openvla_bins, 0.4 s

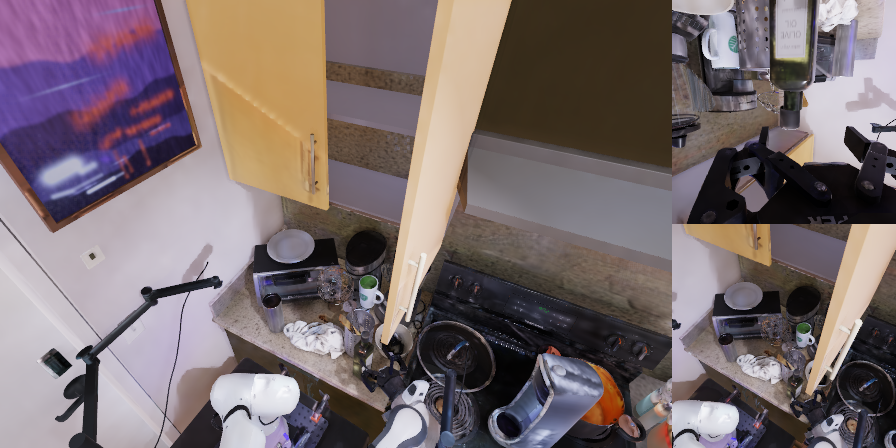R 125 443 1161, -46 -51 72, -89 30 -35, 83. Camera 1354, 0 -75 -66

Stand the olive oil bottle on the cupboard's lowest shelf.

129 129 131 129 127 128 255
